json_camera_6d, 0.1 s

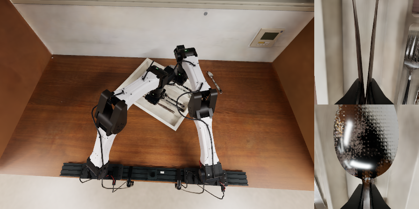R 134 -127 901, 1 40 92, 56 -76 33, 8. L -20 -22 829, -14 37 92, 55 -74 38, 9. Camera 819, 0 -45 -89
{"right": {"position": [0.134, -0.127, 0.901], "rotation": [-0.828, -0.509, 0.237, 0.561, -0.761, 0.326], "gripper": 0.008}, "left": {"position": [-0.020, -0.022, 0.829], "rotation": [-0.823, -0.558, 0.103, 0.551, -0.742, 0.383], "gripper": 0.009}}

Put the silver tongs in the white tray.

{"right": {"position": [0.130, -0.138, 0.892], "rotation": [-0.827, -0.523, 0.207, 0.562, -0.768, 0.305], "gripper": 0.000}, "left": {"position": [-0.017, -0.019, 0.836], "rotation": [-0.817, -0.568, 0.098, 0.558, -0.737, 0.382], "gripper": 0.000}}
